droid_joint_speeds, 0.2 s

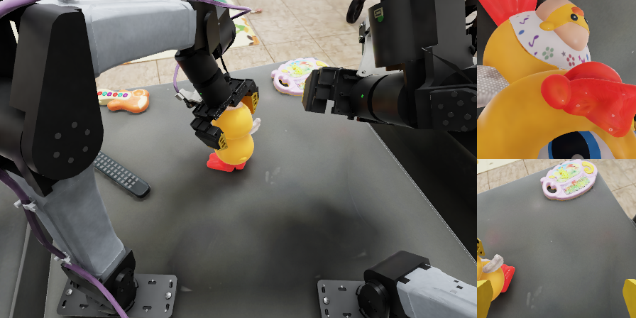R joints 28 55 58 -45 19 23, 274 -147 262, 77 4 -63, -2 -100 -9, 92. L joints -22 104 84 -63 23 -78, 311 31 138, -3 -41 -91, 82 -53 21, 93. Camera -70 26 551, 58 0 -81, 3 -100 2

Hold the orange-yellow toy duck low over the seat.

[0.00, 0.00, 0.00, 0.00, 0.00, 0.00, 0.00, 0.00, 0.02, 0.00, 0.00, 0.00, 0.00, 0.00]
